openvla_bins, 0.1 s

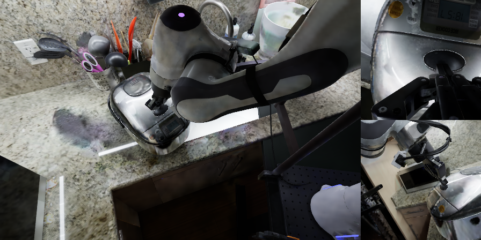R -67 -50 635, -20 38 90, -63 66 -41, 0. Camera 876, 0 -54 -84

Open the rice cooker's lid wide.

131 128 120 128 128 127 73
